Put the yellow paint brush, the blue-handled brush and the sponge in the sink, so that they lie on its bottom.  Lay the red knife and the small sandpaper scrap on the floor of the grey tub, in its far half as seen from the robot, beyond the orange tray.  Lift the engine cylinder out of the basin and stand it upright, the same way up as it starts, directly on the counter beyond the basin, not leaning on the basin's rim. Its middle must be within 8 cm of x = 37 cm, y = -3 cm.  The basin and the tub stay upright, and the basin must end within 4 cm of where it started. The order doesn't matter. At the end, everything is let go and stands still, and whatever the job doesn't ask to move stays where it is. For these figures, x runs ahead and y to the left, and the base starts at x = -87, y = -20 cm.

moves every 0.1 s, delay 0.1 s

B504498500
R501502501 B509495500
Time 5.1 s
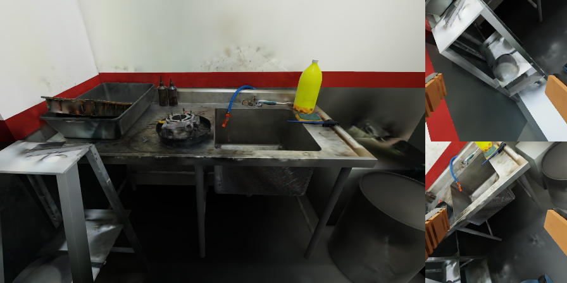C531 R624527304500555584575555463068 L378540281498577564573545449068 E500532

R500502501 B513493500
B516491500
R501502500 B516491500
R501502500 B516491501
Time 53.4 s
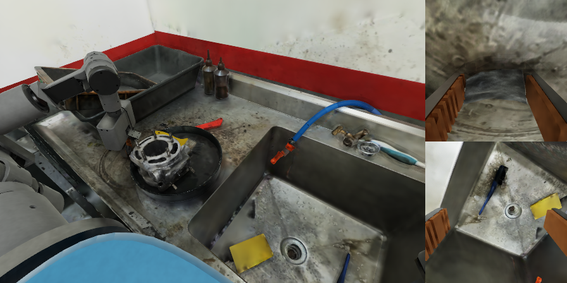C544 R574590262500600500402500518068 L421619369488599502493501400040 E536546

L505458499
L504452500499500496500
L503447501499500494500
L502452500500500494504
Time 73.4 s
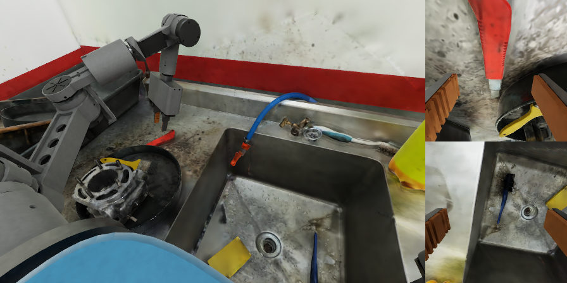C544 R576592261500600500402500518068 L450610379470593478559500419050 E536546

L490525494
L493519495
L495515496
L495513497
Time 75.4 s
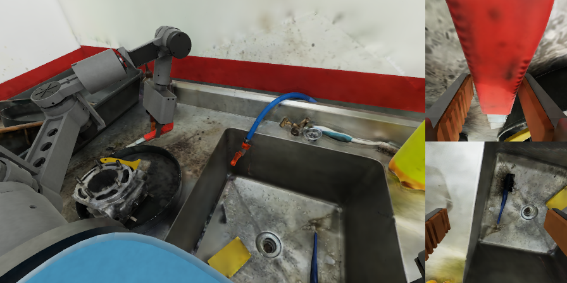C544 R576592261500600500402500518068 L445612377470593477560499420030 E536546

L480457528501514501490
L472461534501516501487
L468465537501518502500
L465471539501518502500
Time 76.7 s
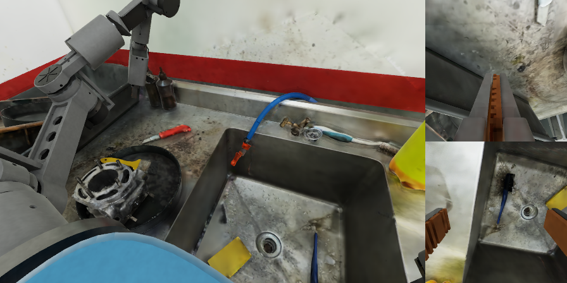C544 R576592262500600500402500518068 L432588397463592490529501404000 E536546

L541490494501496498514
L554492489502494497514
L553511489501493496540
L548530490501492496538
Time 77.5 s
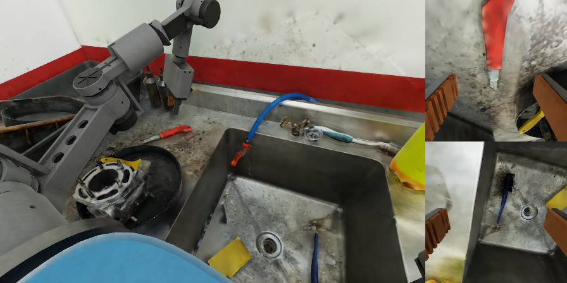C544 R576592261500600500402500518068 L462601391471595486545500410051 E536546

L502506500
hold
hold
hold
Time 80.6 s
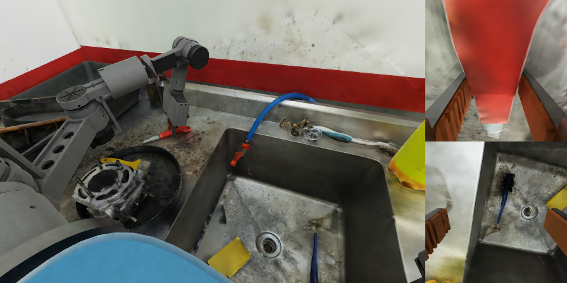C544 R576592261500600500402500518068 L456624389473595486544500410031 E536546

L500500500500500500470
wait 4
L500495500
L501489500
L501490501
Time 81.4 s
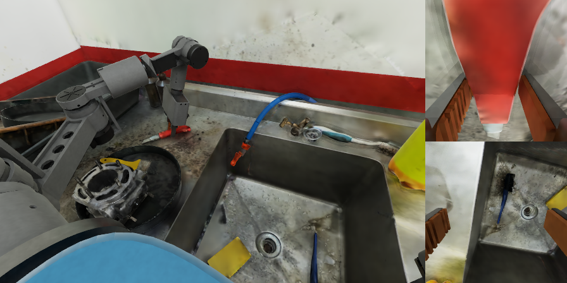C544 R576592261500600500402500518068 L456623389472595487544500410031 E536546

L501492500
L500496500
hold
hold
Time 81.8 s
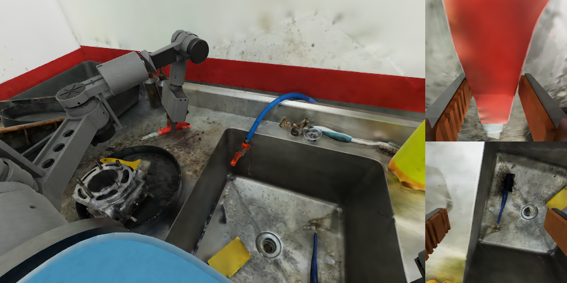C544 R576592261500600500402500518068 L456620389472595487544500410031 E536546

hold
L501486500
L502473500
L497462507500503501490
L490455513500506501490
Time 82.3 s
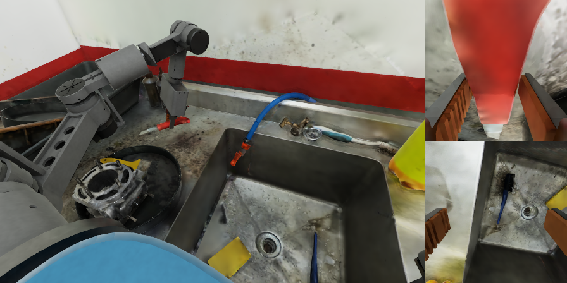C544 R576592261500600500402500518068 L456612390472595487543500410031 E536546

L477457522501511502490
L466460529502516503490
L460466532502517503490
L457471533502518503490
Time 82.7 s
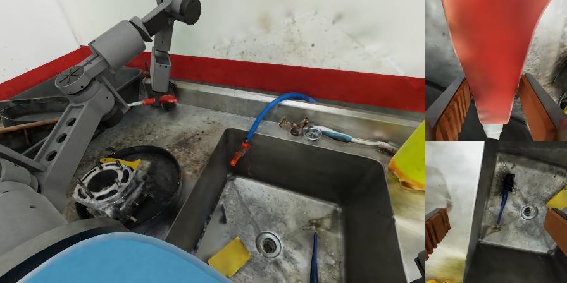C544 R576592261500600500402500518068 L445594401467594494522502403031 E536546

L453477533502518503490
L451480533502518502490
L449485533502519502490
L448488534503520502490
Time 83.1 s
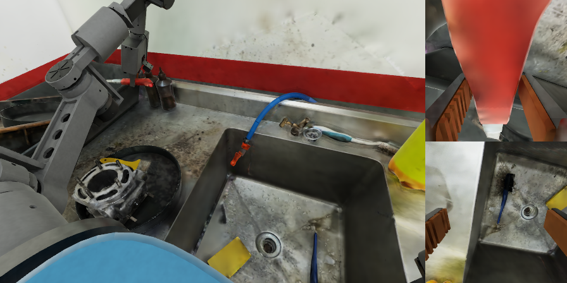C544 R576592261500600500402500518068 L422583418464593510487505401031 E536546

L448493533503521501490
L447497533503522501490
L449508534502524501490
L452517534502525501490
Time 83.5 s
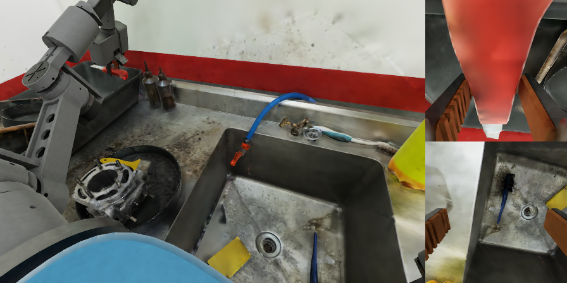C544 R576592261500600500402500518068 L399582433468591526452508413031 E536546

L469532527503521501490
L484545519502517501490
L490539510500510501490
L494529505
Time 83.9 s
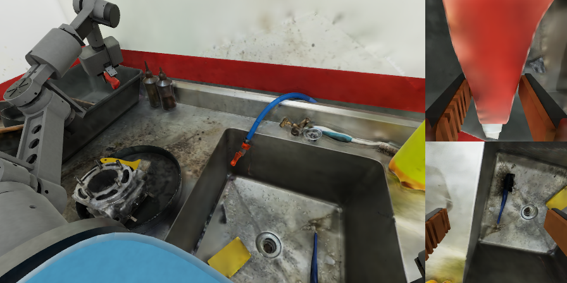C544 R576592261500600500402500518068 L391596442475590536431509428031 E536546

L497526504
L497525504
L496524504
L497524504
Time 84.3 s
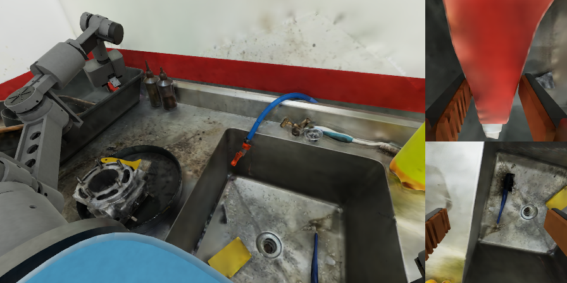C544 R576592261500600500402500518068 L389608445475590536430510429031 E536546

L497524504
L497524504
L497520503
L498515502
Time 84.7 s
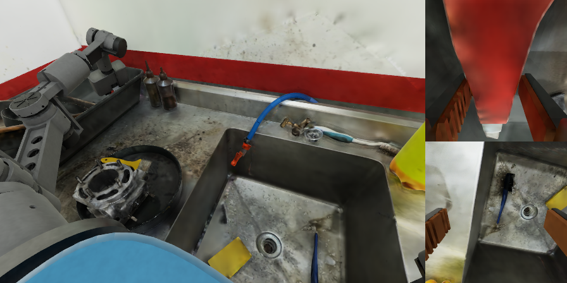C544 R576592261500600500402500518068 L388617446475590536431510429031 E536546

L500508501
hold
hold
hold
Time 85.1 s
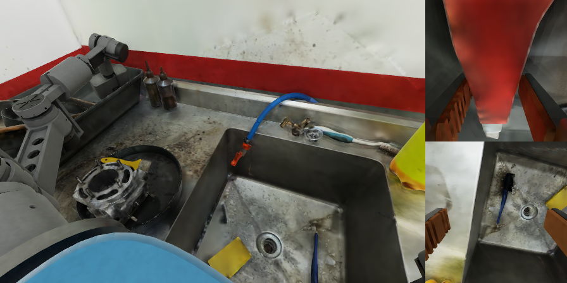C544 R576592261500600500402500518068 L388620446475590536431509429031 E536546

L500500500500500500515
L499500500500500500515
L500500500500500500507
hold
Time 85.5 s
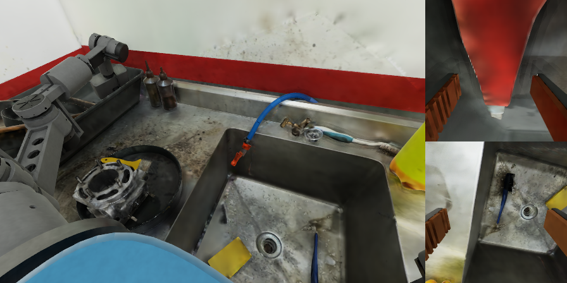C544 R576592261500600500402500518068 L388620446475590536431509429047 E536546

hold
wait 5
L501488498
L503475496
L504464494
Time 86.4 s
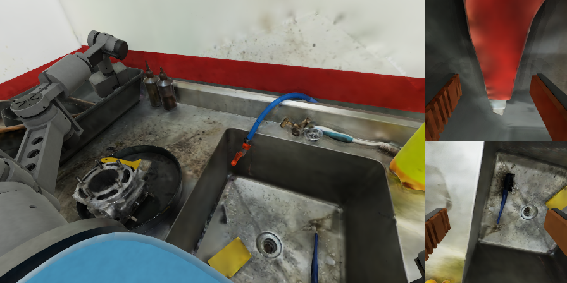C544 R576592261500600500402500518068 L389616446476590536430510429047 E536546

L505457492
L506455489500499499500
L507454487501499498500
L509458473500498495500
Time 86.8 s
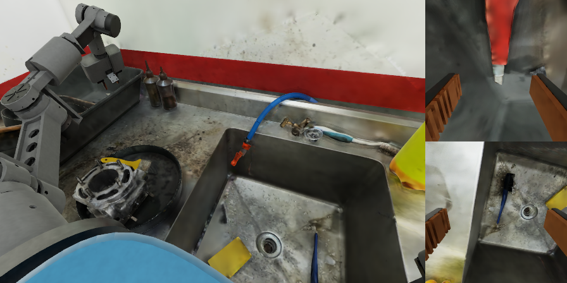C544 R576592261500600500402500518068 L391595441477590536431511428047 E536546

L511462460499497493500
L511467455499496493500
L513470453499495492500
L514474450498495492500
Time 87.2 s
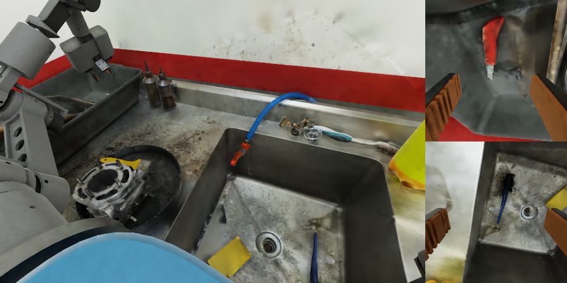C544 R576592261500600500402500518068 L396581424483593533437516424047 E535546

L516477449497495492500
L519482448497494492500
L521486448497493492500
L524492448495493493504
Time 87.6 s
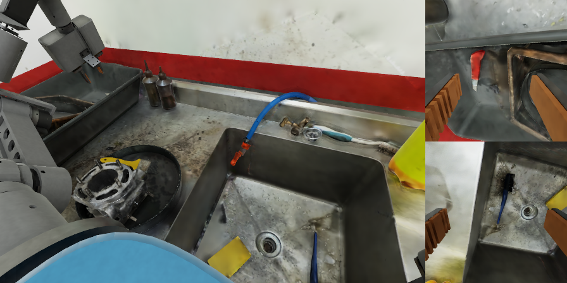C544 R576592261500600500402500518068 L404572398493596527449520416047 E535546

L527496449494493494500
L531502451493492495500
L533507452492492496500
L535512455491492497500
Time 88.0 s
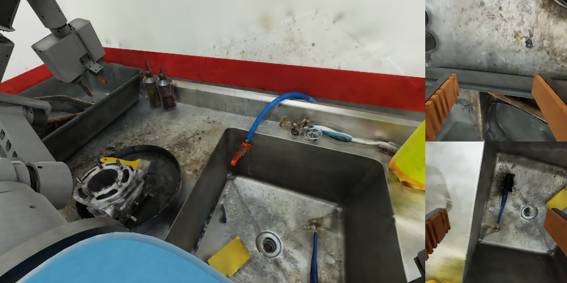C544 R576592261500600500402500518068 L416572379498598518461515409050 E535546

L537515457491492497500
L532515464491493498500
L527514471492494499500
L518509481495497500500
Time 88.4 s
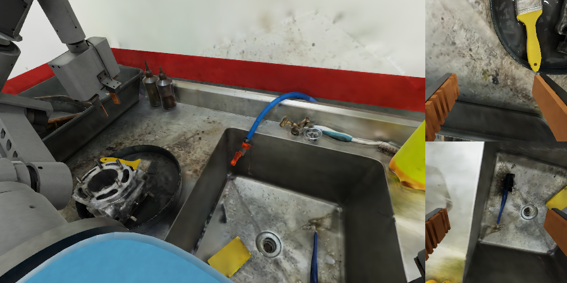C544 R576592261500600500402500518068 L430578361500600504474504403050 E535546

L510505490497499500500
L505502496
hold
hold
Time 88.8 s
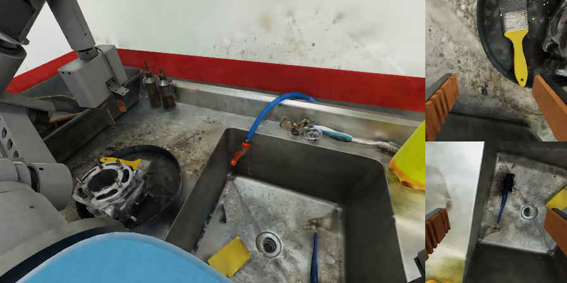C544 R576592261500600500402500518068 L434580357500600500476500403050 E535546

hold
B501495505
B501491510
B502486515
B502483517
B502482519
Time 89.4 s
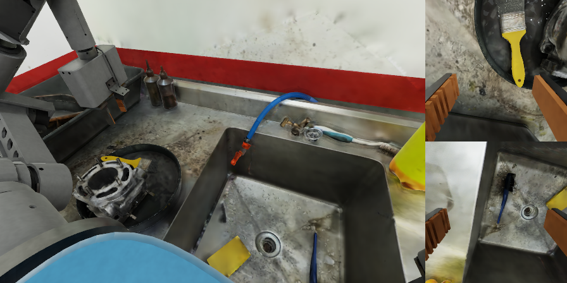C544 R577592262500600500401500517068 L434580356500600500477500403050 E535546

B502482519
B502482519
B502483519
B501483519
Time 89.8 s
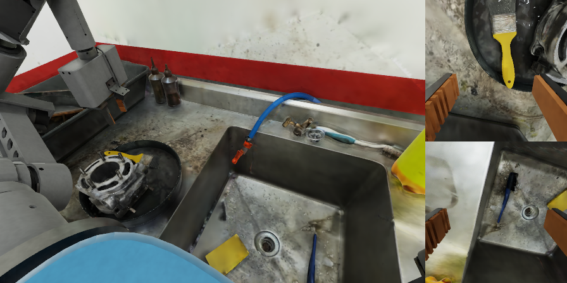C544 R575591261500600500401500517068 L432578355500600500477500403050 E535546

B501483519
B501482519
B501482519
B502482519
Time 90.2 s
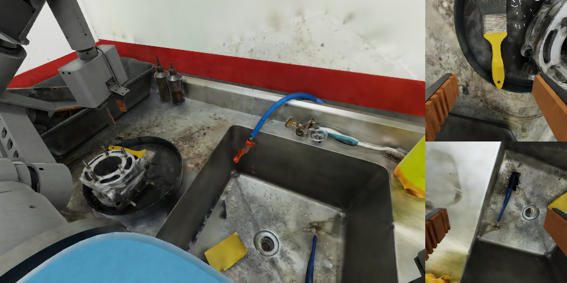C544 R578591262500600500401500516068 L435579355500600500478500402050 E535546

B502482519
B502482520
B501483520
B501483519
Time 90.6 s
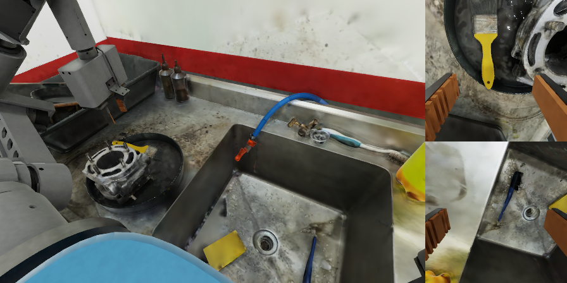C544 R574587260500600500401500516068 L431575354500600500478500402050 E535546

B501483519
B502482519
B502482519
B502482519
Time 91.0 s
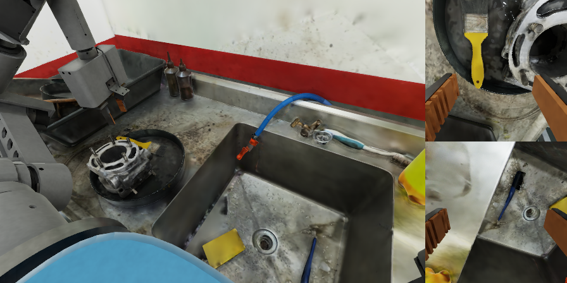C544 R575593263500600500401500516068 L431580356500600500478500402050 E535546

B502482519
B502483519
B502487514
B501492509
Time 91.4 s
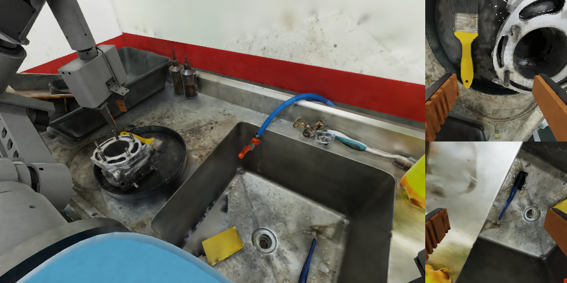C544 R574591269500600500401500516068 L431578362500600500478500402050 E535546

hold
hold
hold
hold
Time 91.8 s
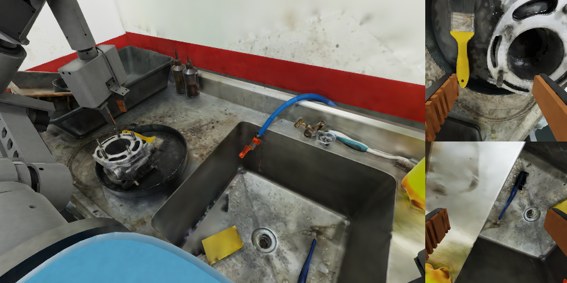C544 R576595265500600500401500517068 L433583359500600500477500403050 E535546

hold
L502509499500502500500
L504518498500504500500
L503521498500503500500
L502521499500502500500
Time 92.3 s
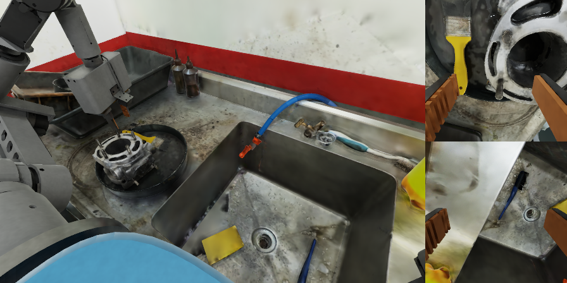C544 R576595265500600500401500517068 L434588358500600500474500403050 E535546

L500519500
L500518500
L500518500
L499518500
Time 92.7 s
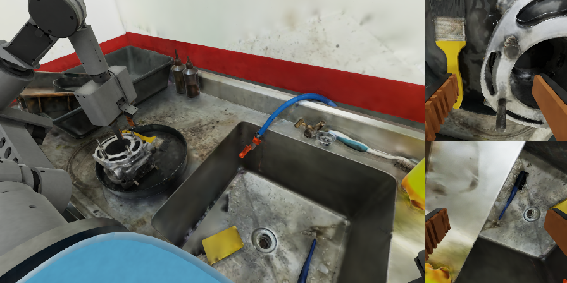C544 R576595265500600500401500517068 L434596358501600500472500404050 E535546

L499518500
L500517500
L500513500
L500511499
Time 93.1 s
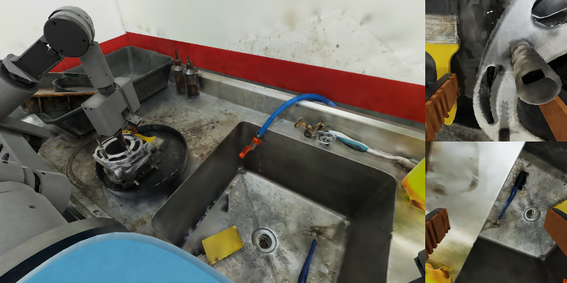C544 R576595265500600500401500517068 L434604358501600500473500404050 E535546

L500506499500500500460
L499501500500500500460
L500500501501500500470
L500500501501500500470
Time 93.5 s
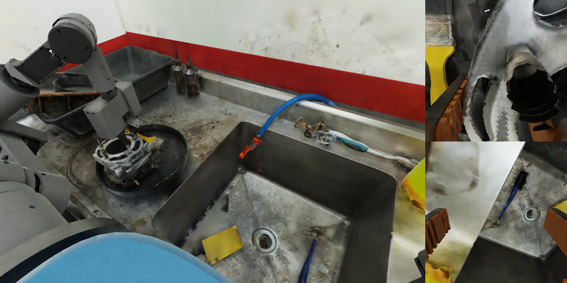C544 R576595265500600500401500517068 L434606358501600500472500404031 E535546

L500500500500500500470
hold
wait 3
L500495500
L499490501
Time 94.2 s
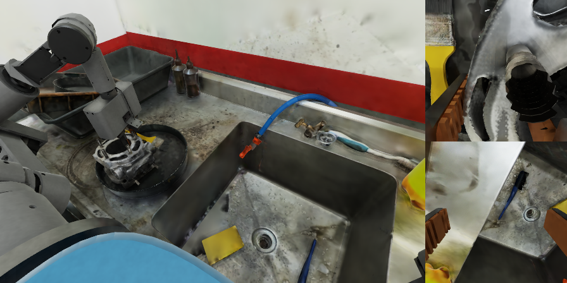C544 R576595265500600500401500517068 L434605358500600500471500404029 E535546

L500491501500499500472
L500492500500500500473
L500496500500500500473
hold
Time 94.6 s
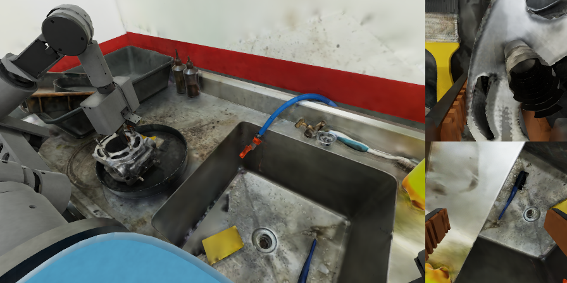C544 R576595265500600500401500517068 L434602358500600500473500404028 E535546

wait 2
L500486500
L500473499
L500465499
L501461500
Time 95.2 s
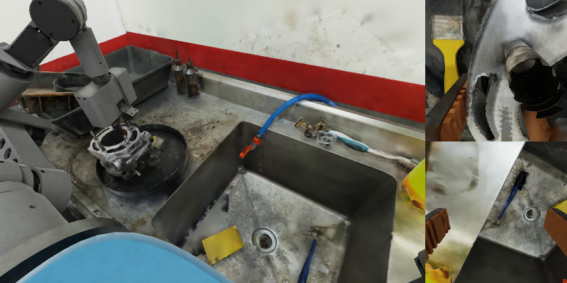C544 R575595265500600500401500517068 L434594358500600500473500404028 E535546

L504464503501494500490
L506467506501487500490
L510481511500479500490
L513496514500472500490
